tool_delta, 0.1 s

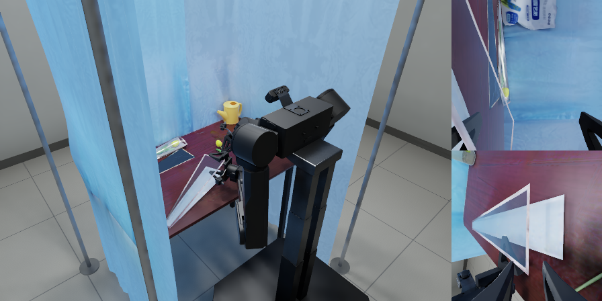R -6 925 1348, -63 68 -37, 34 67 66, 29. L -66 930 1250, -89 -2 46, 2 -100 -2, 99. Camera 1045, 0 56 83, 100 0 0

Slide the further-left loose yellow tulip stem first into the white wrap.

R503505493499501500501 L500500500
